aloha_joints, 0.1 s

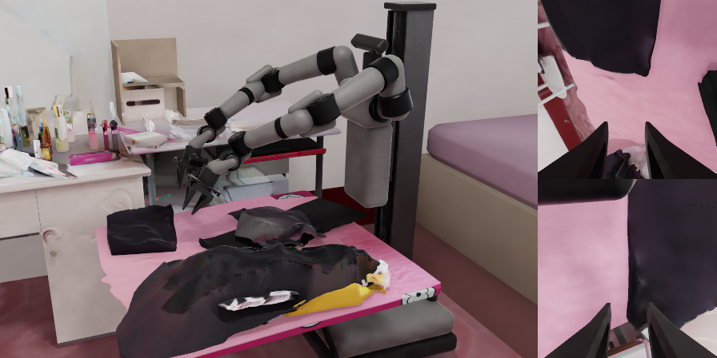R joints -64 34 -67 -76 13 25 -41, 587 -127 124, 35 27 -90, 94 -12 32, 29. L joints -72 10 -85 -66 6 45 -26, 613 58 123, 59 10 -80, -81 12 -58, 29. Camera 955 1703 825, -32 -88 -34, -94 34 0
[-1.262, 0.182, -1.478, -1.145, 0.104, 0.781, -0.457, 0.32, -1.121, 0.600, -1.173, -1.326, 0.232, 0.434, -0.718, 0.32]

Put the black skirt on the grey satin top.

[-1.245, 0.160, -1.472, -1.116, 0.096, 0.782, -0.464, 0.33, -1.093, 0.602, -1.127, -1.313, 0.185, 0.443, -0.739, 0.33]
